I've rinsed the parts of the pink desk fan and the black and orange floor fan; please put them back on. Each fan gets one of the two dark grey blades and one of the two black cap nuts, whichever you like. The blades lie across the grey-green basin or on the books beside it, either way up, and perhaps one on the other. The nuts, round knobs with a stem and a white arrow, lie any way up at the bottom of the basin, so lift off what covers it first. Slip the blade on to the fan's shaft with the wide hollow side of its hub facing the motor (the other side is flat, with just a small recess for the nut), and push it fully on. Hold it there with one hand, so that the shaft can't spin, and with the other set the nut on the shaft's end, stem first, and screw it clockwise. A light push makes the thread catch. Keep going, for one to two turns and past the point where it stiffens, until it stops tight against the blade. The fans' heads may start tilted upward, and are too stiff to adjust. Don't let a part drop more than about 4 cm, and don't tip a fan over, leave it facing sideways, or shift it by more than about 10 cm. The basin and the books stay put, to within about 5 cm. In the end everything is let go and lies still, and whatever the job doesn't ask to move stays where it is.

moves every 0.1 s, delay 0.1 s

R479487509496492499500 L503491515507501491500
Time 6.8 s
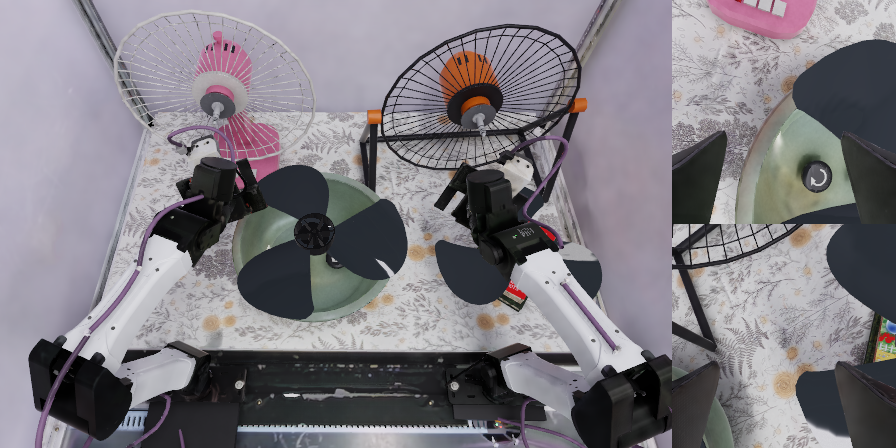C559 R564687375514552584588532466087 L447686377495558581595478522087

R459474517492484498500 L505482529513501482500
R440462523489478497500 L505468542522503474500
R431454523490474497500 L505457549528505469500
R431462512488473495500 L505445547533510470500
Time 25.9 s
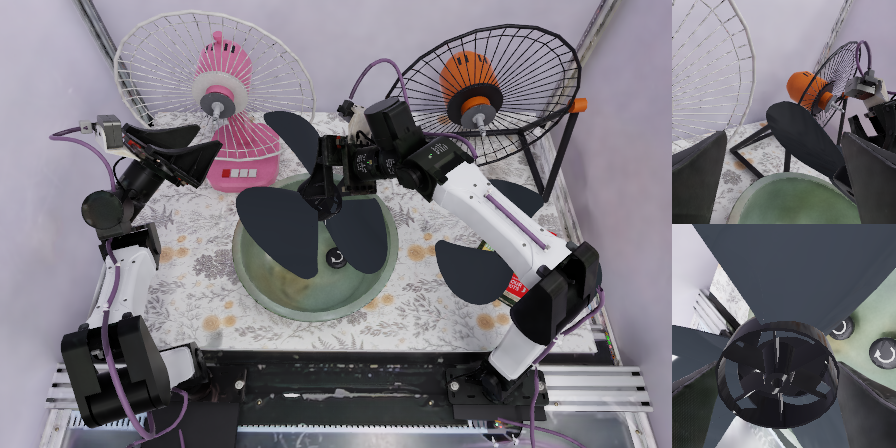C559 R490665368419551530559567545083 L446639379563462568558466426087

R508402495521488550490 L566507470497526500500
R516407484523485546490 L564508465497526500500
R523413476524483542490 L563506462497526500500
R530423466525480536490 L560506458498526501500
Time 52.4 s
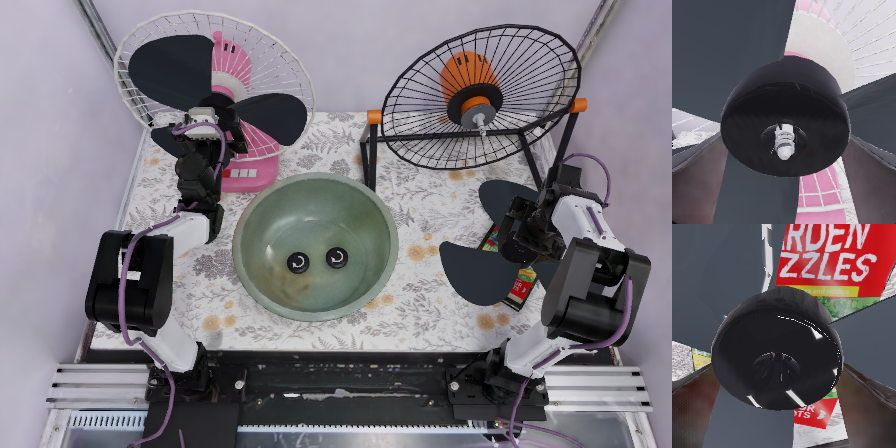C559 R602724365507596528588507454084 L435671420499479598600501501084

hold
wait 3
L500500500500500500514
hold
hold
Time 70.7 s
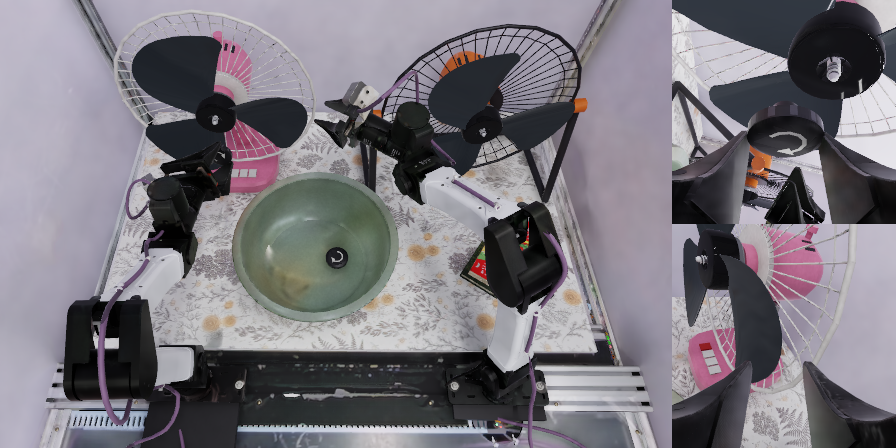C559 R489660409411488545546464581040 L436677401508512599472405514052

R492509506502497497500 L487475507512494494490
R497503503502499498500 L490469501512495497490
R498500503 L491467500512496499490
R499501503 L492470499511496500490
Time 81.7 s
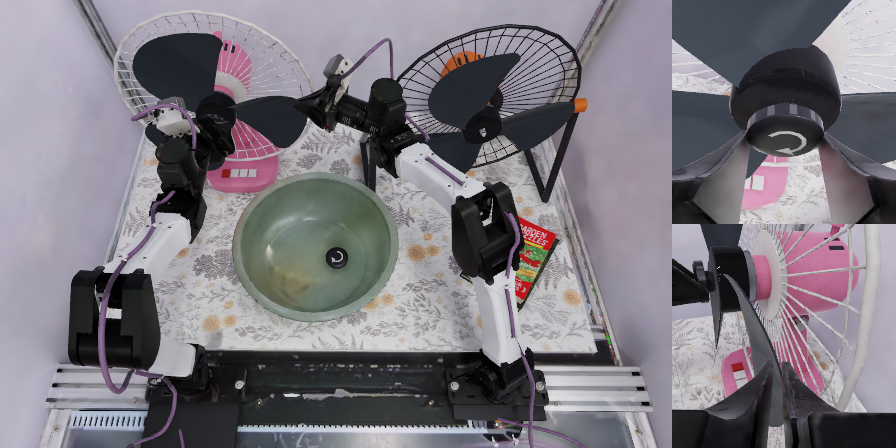C559 R477662419407489535537487592009 L435670414503500600597476497052

R496498498 L499499507501500587490
R496499498 L498499509501500587490
R496499498 L499499511501500587490
R496499498 L499499512502500587490
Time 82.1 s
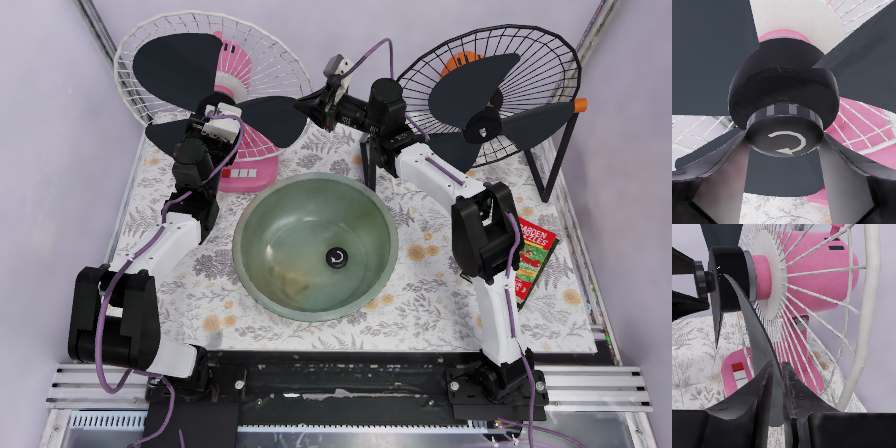C559 R477662419407489535537487592009 L435671414503502600585552496052

R496499498 L500499511503500587490
R496498498 L500499510503501587490
R496498498 L501499508504501587490
R496498498 L503499506503502587490
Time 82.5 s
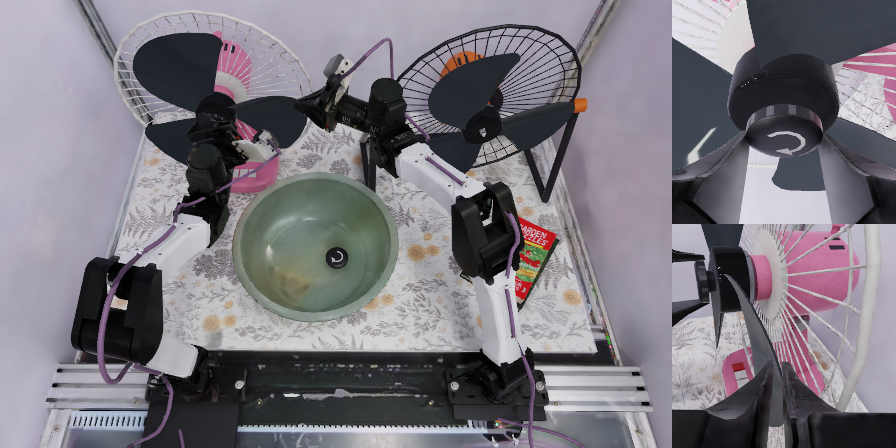C559 R477662419407489535536487592009 L435671414502504600523597495052

R496498498 L503499506503502565490
R497498499 L503500505502501542490
R497498499 L503500506502502522490
R497498499 L503500506502502512490
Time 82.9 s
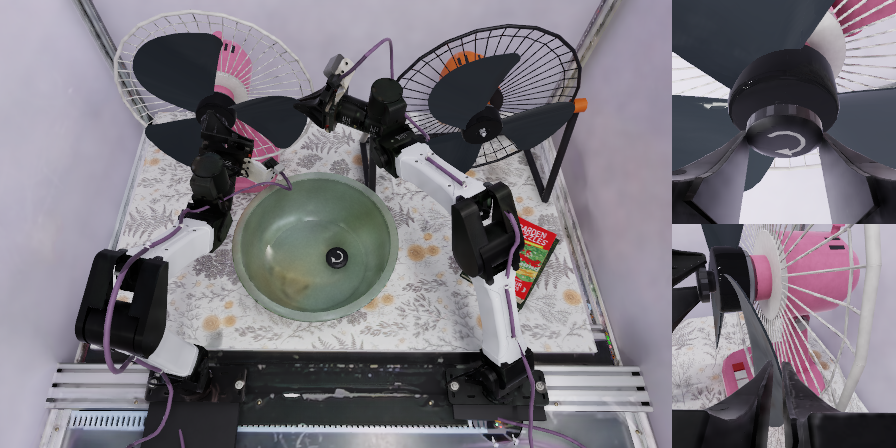C559 R477662419407489535536487592009 L434672414501504600466594496052

R497498499 L500500500500500500490
R497498499 L500500500500500500490
R497498499
R497499499
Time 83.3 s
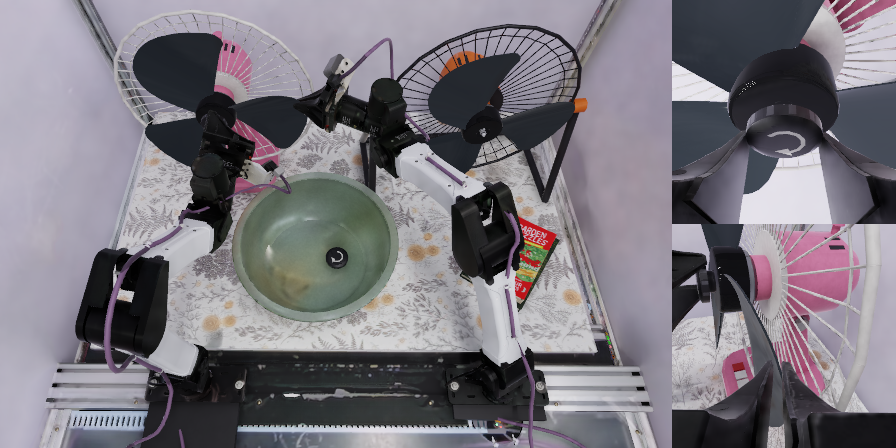C559 R477662419407489535536487592009 L434672414501504600462592496052

R497498499
R497498499
R497498499
R497498499
R497498498
R497499499
R497499499
R497499499
R497499498 L500500500500500499527
R497499499 L500500500500500499527
R497499499 L500500500500500499525
R497498499
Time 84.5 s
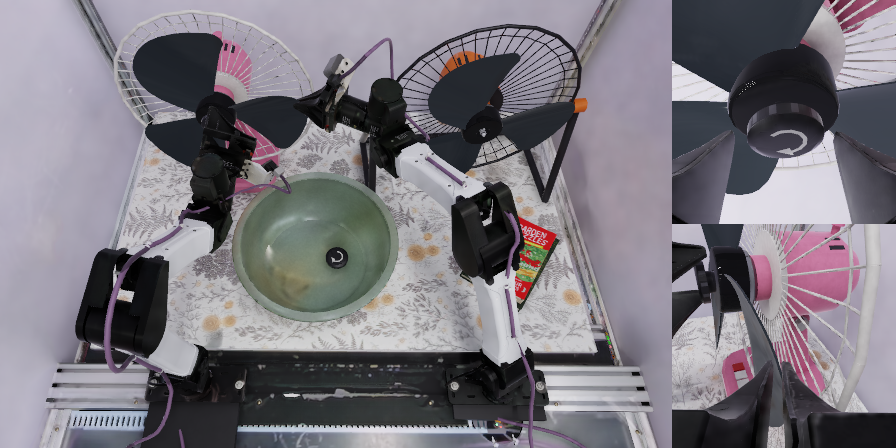C559 R477662419407489535536487592009 L434672414501504600462592496077

R497498499
R497499499
R497499499
R497498499 L508499500501500478500
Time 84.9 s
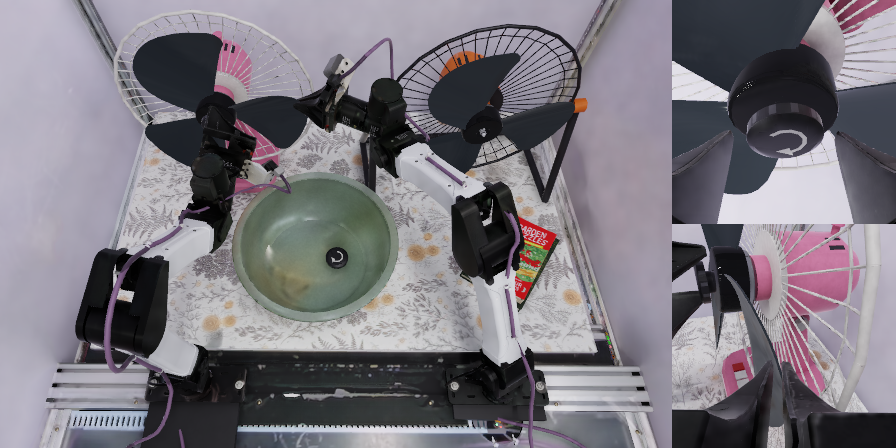C559 R477662419407489535536487592009 L434672414501504600462593496078

R497498499 L516499501501501456500
R497499499 L513497501501500437500
R497498499 L510493501500500426500
R497498498 L501493501499499421500
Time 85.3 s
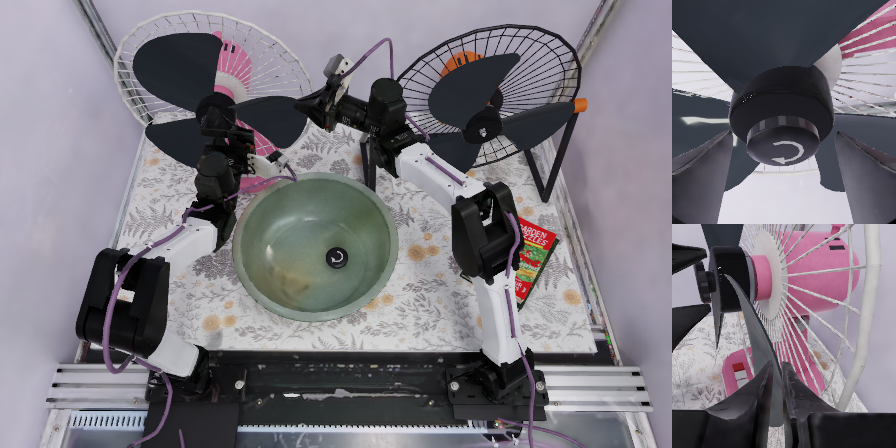C559 R477662419407489535536487592009 L438672414504503600498600497078

R497499499 L498494499498498419500
R497499499 L497496499497499418500
R497499499 L496499499496500417500
R497499499 L497501500496501417500
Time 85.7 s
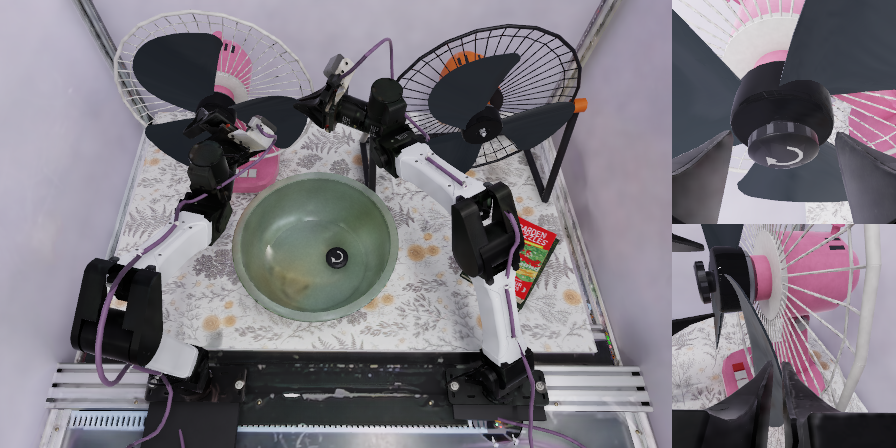C559 R477662419407489535536487592009 L438669414503500600567574498078

R497499499 L500501499497502417500
R497499499 L503499500498502417500
R497498499 L504498499498503416500
R497498499 L504497499499503416500
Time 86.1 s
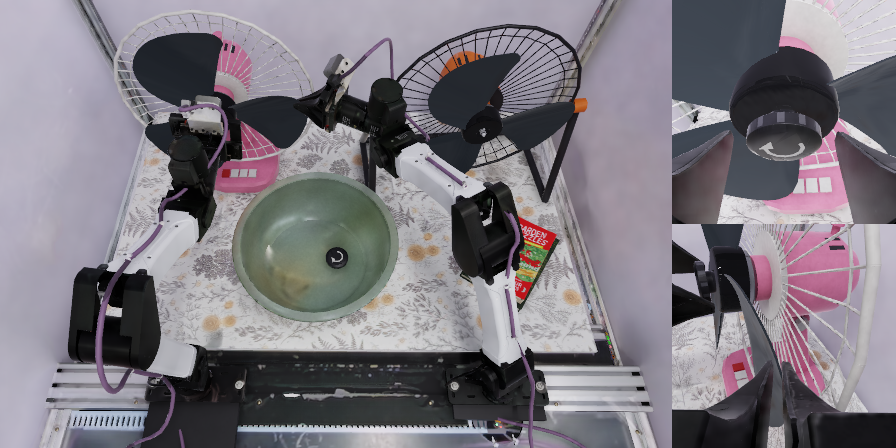C559 R477662419407489535536487592009 L435669414501500600600506499078

R497499499 L504498499499503416500
R497499499 L504500498499503417500
R497499499 L504503498499503417500
R497499498 L504505498498503417500
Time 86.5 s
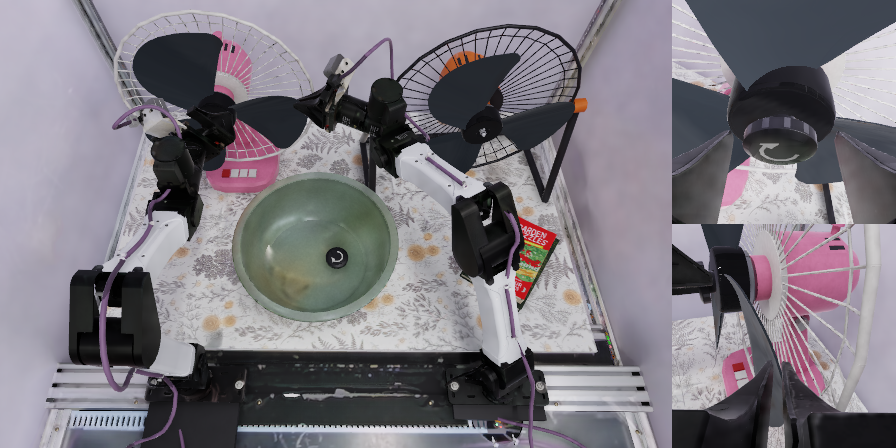C559 R477662419407489535536487592009 L434667414500499600575433499078

R497499498 L504506500499503417500
R497499499 L503508501498503417500
R497499499 L502510502498502418500
R497499499 L500507502498501440500
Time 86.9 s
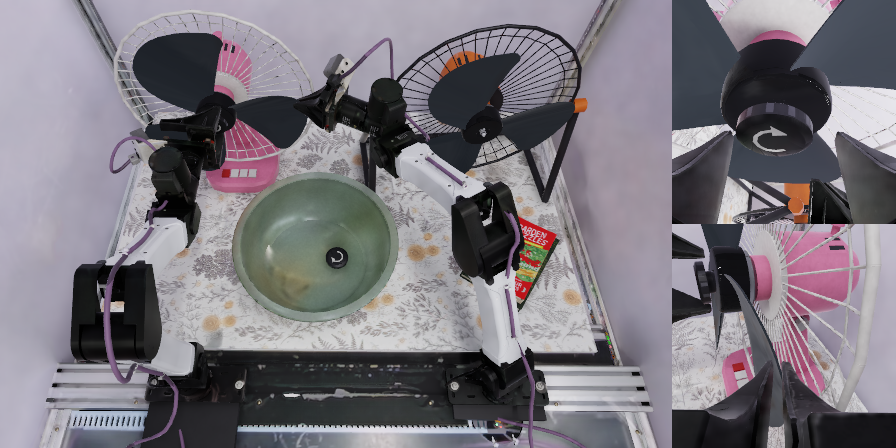C559 R477662419407489535536487592009 L434668414501500600506400500078

R497499498 L499503501499500462500
R497499499 L498500501500500481500
R497499499 L498503501500500492500
R497499499 L498507501499500497500
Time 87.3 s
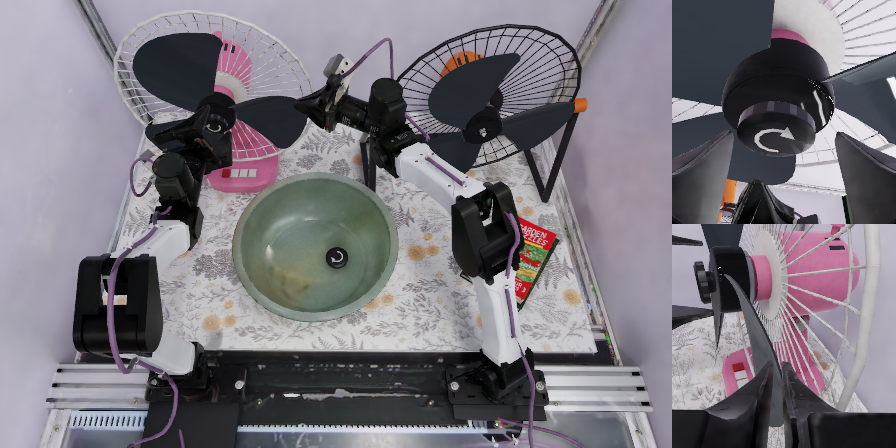C559 R477662419407489535536487592009 L433668414501499600466406500078

R497499499 L500509501
R497498499 L501510501
R497499499 L501510501
R497499499 L500506501
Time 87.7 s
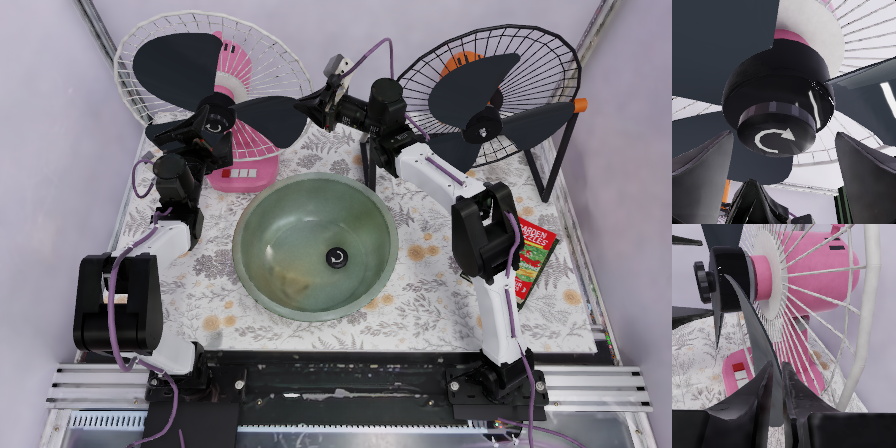C559 R477662419407489535536487592009 L433669414501499600463407500078

R497499499 L500503500
R497499498
R497499499
R497499499 L500500500500500501460
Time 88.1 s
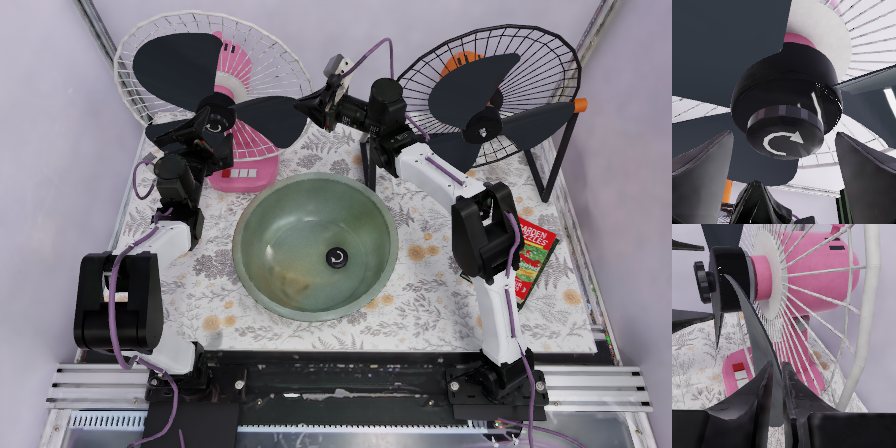C559 R477662419407489535536487592009 L433670414501500600463407501078

R497499499 L500500501500500501460
R497499499 L500500501500500501460
R497499499 L500500502500499501460
R497499498 L500500502500499501460
